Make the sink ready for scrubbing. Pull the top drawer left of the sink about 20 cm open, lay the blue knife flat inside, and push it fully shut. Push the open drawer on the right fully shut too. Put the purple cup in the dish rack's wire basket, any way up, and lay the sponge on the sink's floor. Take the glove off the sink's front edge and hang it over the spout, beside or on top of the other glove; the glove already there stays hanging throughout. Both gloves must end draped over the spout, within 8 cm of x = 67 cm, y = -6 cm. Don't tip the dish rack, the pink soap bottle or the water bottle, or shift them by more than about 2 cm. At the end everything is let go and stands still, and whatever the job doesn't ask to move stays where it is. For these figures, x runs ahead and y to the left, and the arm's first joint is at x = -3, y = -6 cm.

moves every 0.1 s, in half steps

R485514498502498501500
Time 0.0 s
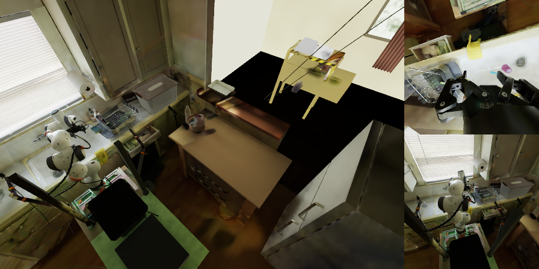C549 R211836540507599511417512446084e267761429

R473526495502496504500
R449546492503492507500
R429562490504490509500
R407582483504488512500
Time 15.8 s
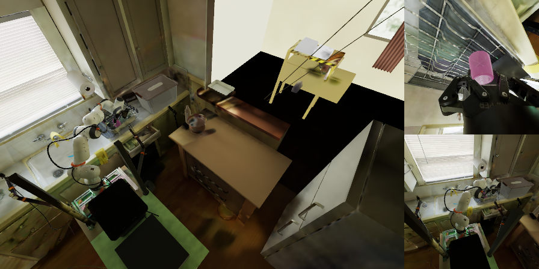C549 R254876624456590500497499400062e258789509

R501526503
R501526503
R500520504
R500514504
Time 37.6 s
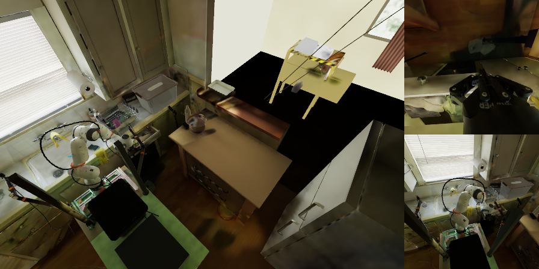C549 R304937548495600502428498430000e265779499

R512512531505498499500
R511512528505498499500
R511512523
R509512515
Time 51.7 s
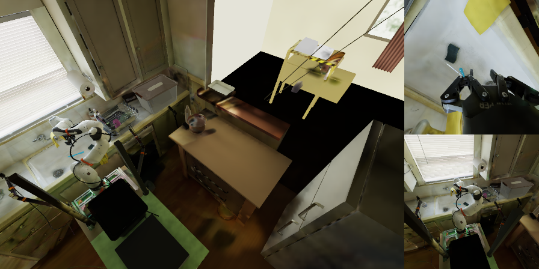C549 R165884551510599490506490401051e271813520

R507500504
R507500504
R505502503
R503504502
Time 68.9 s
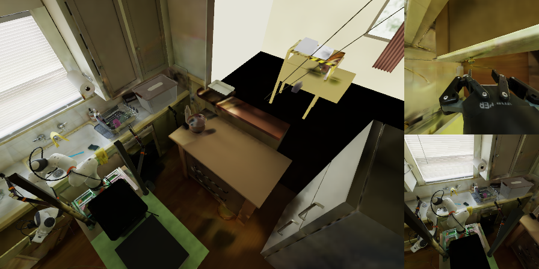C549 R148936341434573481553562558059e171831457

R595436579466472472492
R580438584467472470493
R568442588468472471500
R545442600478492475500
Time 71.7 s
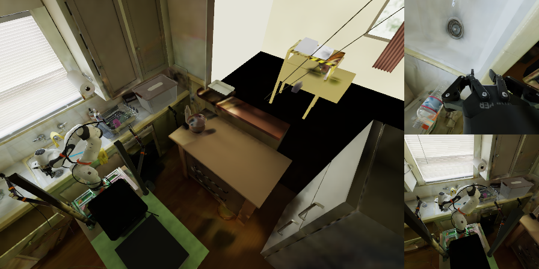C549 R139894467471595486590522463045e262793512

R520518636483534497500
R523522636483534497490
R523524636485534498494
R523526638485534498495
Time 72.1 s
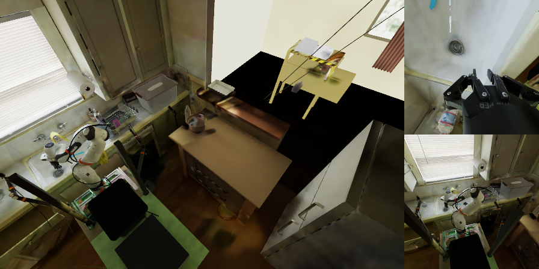C549 R144898487470594486583519448035e273798513

R522528640485534498500
R521536646485536498500
R520542652485538498500e527544514
R516552658481536500500e521560522
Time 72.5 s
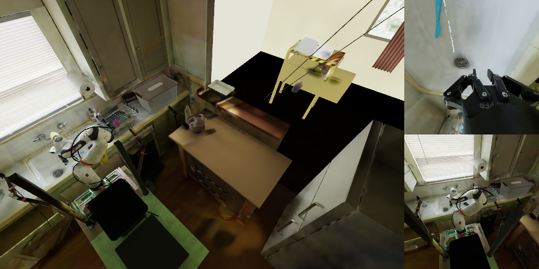C549 R150904508469594486573514434035e280803513

R513560660477534503500
R506566651475528506500
R501568641474524508500
R494568625476522509500
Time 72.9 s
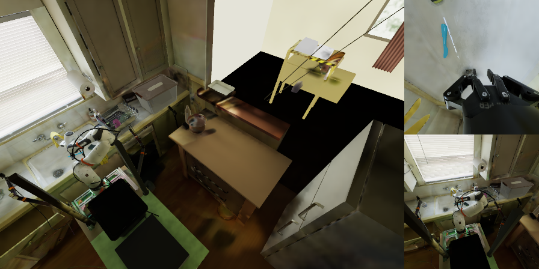C549 R154913529466592482563509423035e284813515

R489568615476520509500
R484570610477518507500
R483572609477518507500
R476576612477518507500
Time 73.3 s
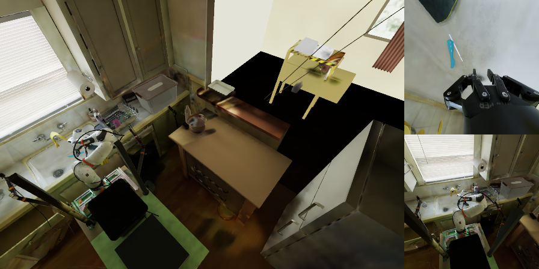C549 R155922544461589477556503417035e284825519

R471580613477520507500
R453584607482520506500
R437586600488520504500
R419582579496516500500
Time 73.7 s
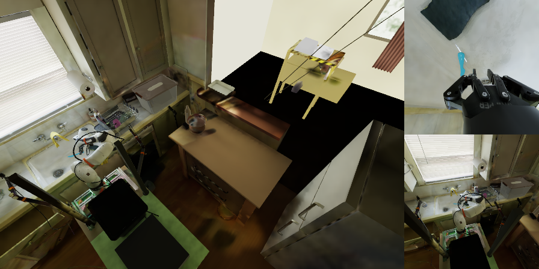C549 R151933557456586474549499413035e278836522

R408574566501514498500
R411560554505514496500
R418548551507514497500e393504522
R439536547508514495500e412492514
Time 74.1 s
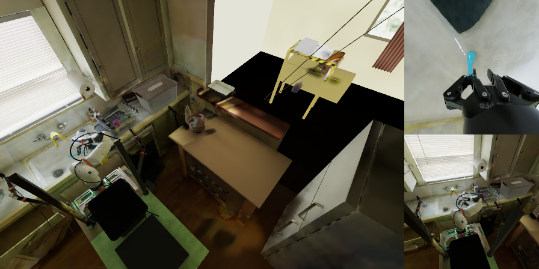C549 R139942560456586475547499412035e266842526

R454528545507514497500
R473516540505512496500
R487506537504512498500
R493502531502512497500
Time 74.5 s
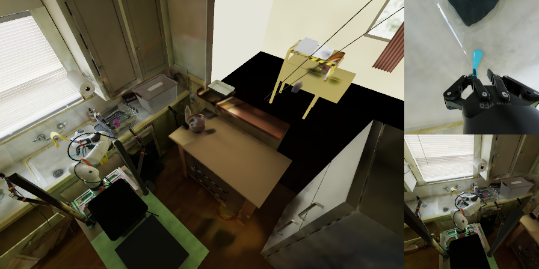C549 R135945562456587477547500412035e261843527

R495502527501512498500
R494502525501510498500
R495502523501510498500
R496502521502508497500
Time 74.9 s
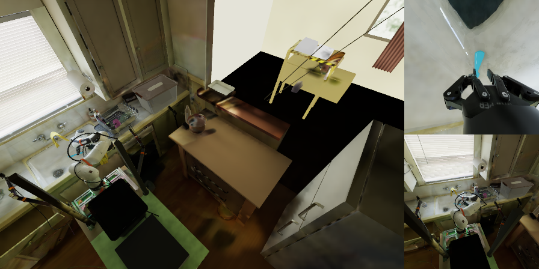C549 R135945564455587478544500410035e260843527

R498500515502506497500
R499498509
R501496503
R504498500
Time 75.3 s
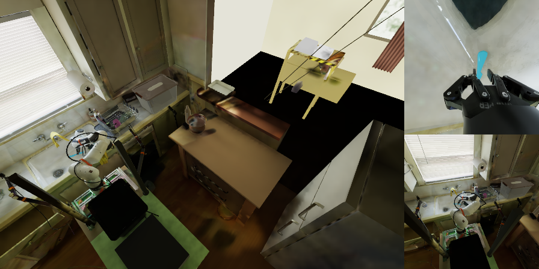C549 R134945566456588480542501409035e258841527

R504500498
R505502496
R501502494
R501502494
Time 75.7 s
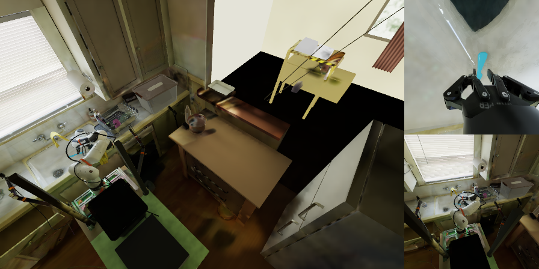C549 R135945566457588481542501409035e258841527

R500500493
R500500493
R500500493
R499500495
hold
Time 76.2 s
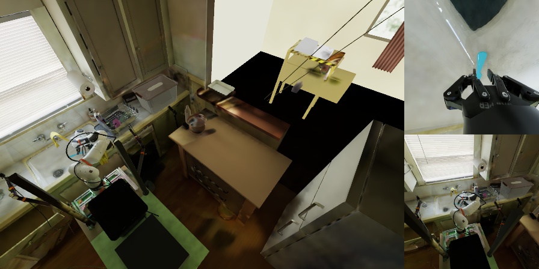C549 R135945566457588480542500409035e258841527

hold
hold
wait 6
R497498501
hold
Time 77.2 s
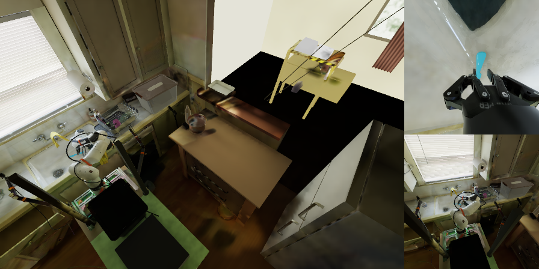C549 R135945565456588480542500409035e258841527

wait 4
R495508501
R488514500500502500500
R486518501
R485518502
R485522505e468494502
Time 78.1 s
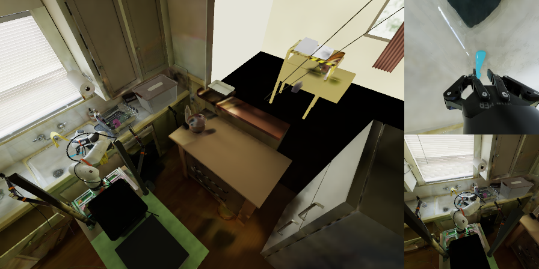C549 R134946564455587479541500409035e258843527

R485524509e464490501
R487522511
R491520511503502495500
R494518513506500494500
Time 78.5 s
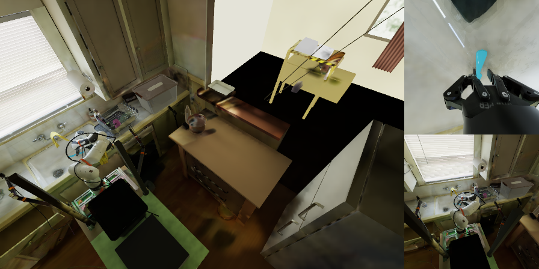C549 R132948563454586479540500408035e256843527

R496514514503500495500
R501512514503500495500
R501508514503500495500
R501508514503500495500
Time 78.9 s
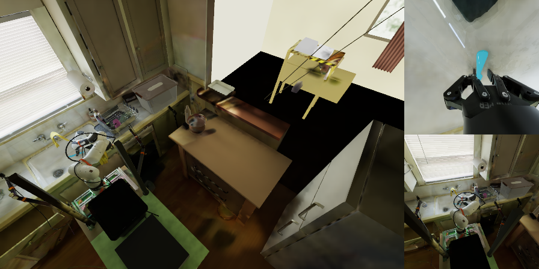C549 R131949564454586480540500408035e255843527

R500508512503500495500
R500508512503500495500
R501506510
R502504508
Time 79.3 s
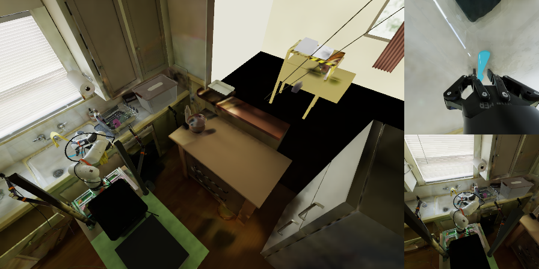C549 R131950565454587480540500408035e254843527

R504504505
R505504503
R506502501
R505502499
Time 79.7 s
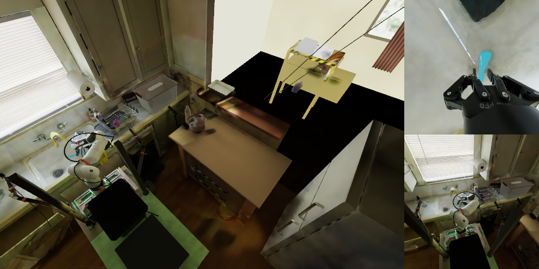C549 R131950565456588481540501408035e252842527

R505502499
R504502498
R504502498
R504502498
R504502498
R504500498
R504496498
R504496498500500500466
R504496498500500500466
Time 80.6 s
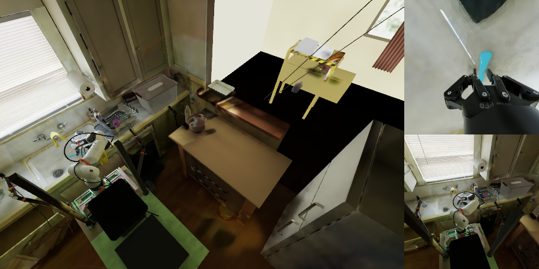C549 R131949566456588481540501408028e252842527

R504496498498500499469
R501498494498500499478
R501498491498500499484
R501498491498500499484
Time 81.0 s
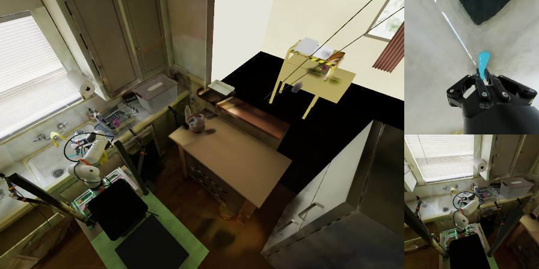C549 R131949566456588482540501408016e253841527

R501498491498500499484
R501498491
R501498491
R501498491
R501498494
R502498497
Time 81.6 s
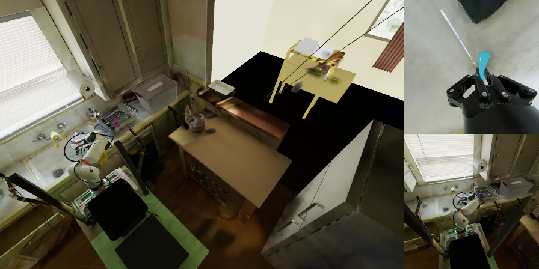C549 R131949565456588481540501408016e253841527

hold
hold
hold
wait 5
R512484503
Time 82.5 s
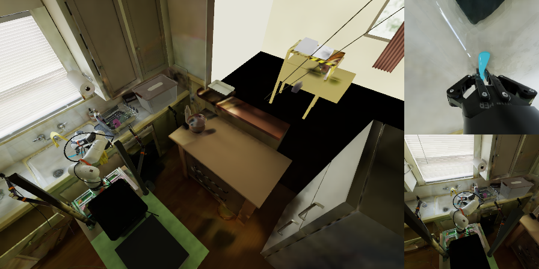C549 R132949565456588481540500408016e253841527

R525470506
R545456499498498499490
R558442493
R571434480496498500490
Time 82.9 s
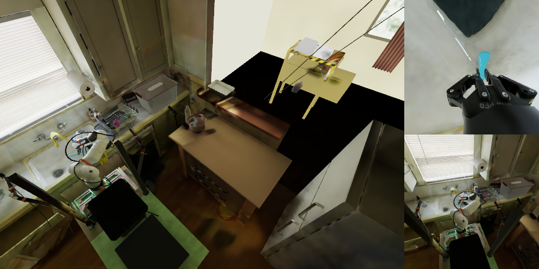C549 R138946565457588480540498408016e259838527

R579430471494496499490
R578424454494494499490
R572420443496492500490
R550414425502484501490
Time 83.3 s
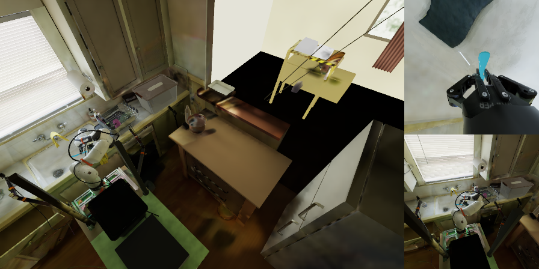C549 R150937558459588475541494409016e270830524

R533412415505476503490
R512412407510472503490
R498414407513470506490
R493418411515468507490
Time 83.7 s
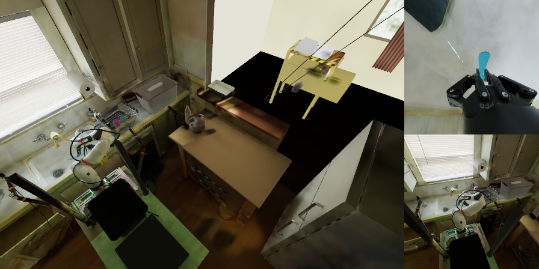C549 R153928545460587471549494413016e277823521

R492420418517468506490
R491420419519468507490
R491420419519466507490
R485416409520464510490
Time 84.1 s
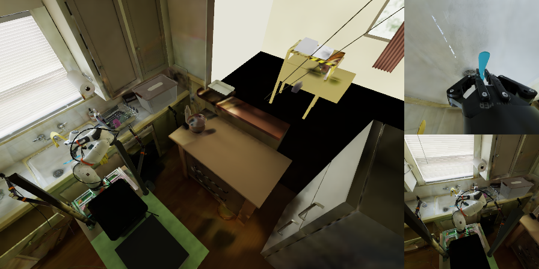C549 R151918527464588468562497422016e279814518

R483414401522462511490
R477410388522468514490
R473410376520474517490e517454473
R467412370519480519490e513456475
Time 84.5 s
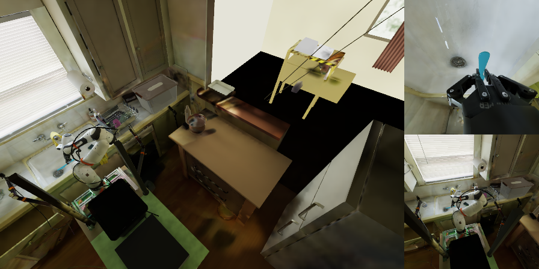C549 R150909509467588466573502432016e281809516

R457412366517484522490
R451414369516488524490
R448416374516490524490
R445418380518490525490
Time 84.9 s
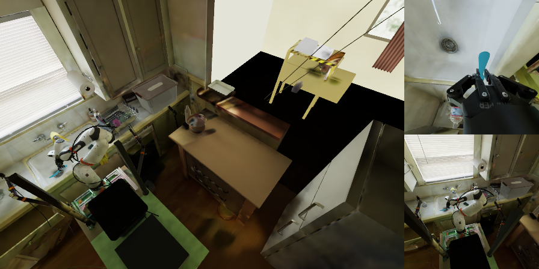C549 R147900482464587466579509439016e280804514

R442420380518490525490
R438422387515490525490e446448488
R436424393513490524490e439450489
R436428402513490524490
